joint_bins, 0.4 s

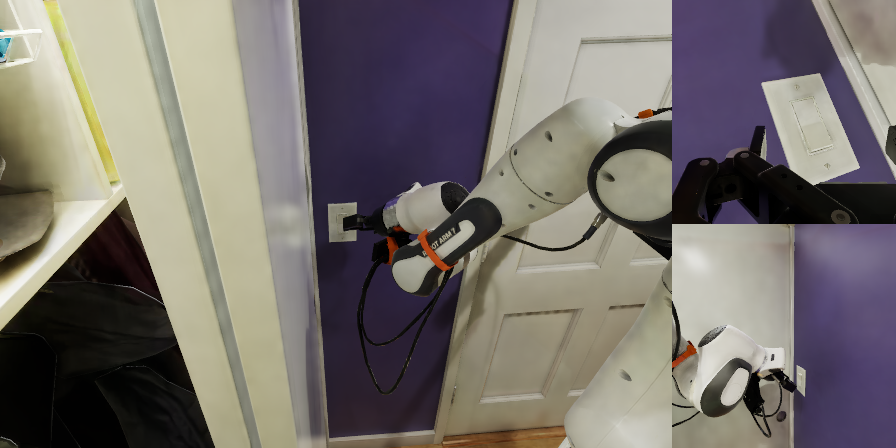R joints -12 -1 5 -146 -7 201 28, 631 -62 96, 82 -7 -58, 30 90 32, 87. Camera 26 499 603, 67 -54 -51, -64 -77 -3

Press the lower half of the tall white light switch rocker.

128 128 128 128 128 128 128 255
